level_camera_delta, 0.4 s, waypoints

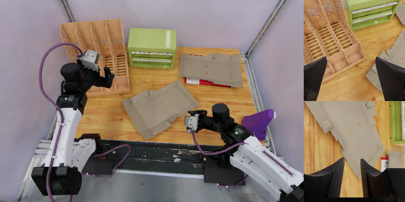R 178 772 362, -75 48 46, 6 -63 77, 32. L -216 623 512, 34 26 90, 93 0 -36, 90. Camera 895, 0 87 50, 100 0 0

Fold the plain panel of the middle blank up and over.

R472535487517476476499
